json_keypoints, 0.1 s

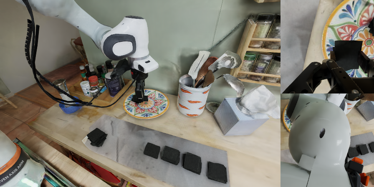R 485 -253 119, 1 1 -100, 93 36 1, 45. Camera 34 -536 524, 68 44 -58, 49 -87 -7
{"arm": {"points": [483.6, -254.2, 239.5, 454.7, -264.5, 119.0, 514.9, -241.0, 119.9]}}

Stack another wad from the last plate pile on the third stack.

{"arm": {"points": [477.2, -251.8, 243.5, 451.9, -260.6, 123.4, 502.6, -241.9, 123.5]}}
